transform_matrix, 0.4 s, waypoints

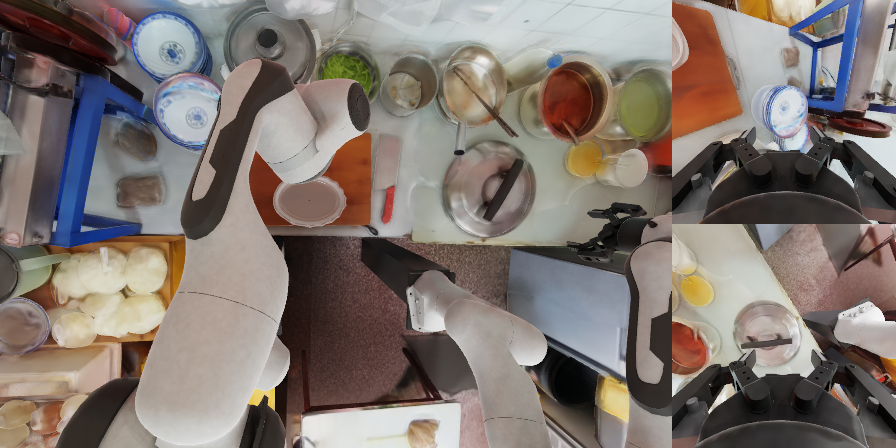R 255 -508 350, -1 0 -100, -82 57 1, 85. L 490 301 282, 11 65 -75, 13 74 66, 85. Camera 318 185 969, -9 -14 -99, 2 -99 14
right matrix: -0.574 -0.819 -0.007 0.255 -0.819 0.574 0.000 -0.508 0.004 0.006 -1.000 0.350; gripper: 0.085
left matrix: -0.985 0.129 0.115 0.490 0.172 0.741 0.649 0.301 -0.002 0.659 -0.752 0.282; gripper: 0.085

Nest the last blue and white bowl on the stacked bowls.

done
